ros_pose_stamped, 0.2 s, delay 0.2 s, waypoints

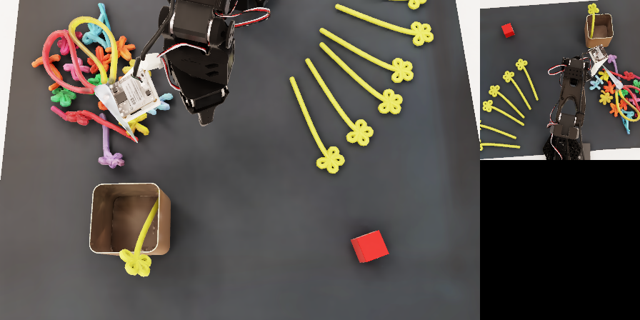R 204 -39 62, 13 -4 -99, -89 -44 -10, 18. Camera 385 14 561, -24 -1 -97, -4 100 0
pose: {position: {x: 0.2039, y: -0.0391, z: 0.0616}, orientation: {x: -0.845, y: 0.530, z: -0.063, w: 0.019}}
gripper: {position: 0.0182}

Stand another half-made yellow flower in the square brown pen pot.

pose: {position: {x: 0.2028, y: -0.0118, z: 0.0600}, orientation: {x: -0.911, y: 0.404, z: -0.075, w: 0.020}}
gripper: {position: 0.0169}
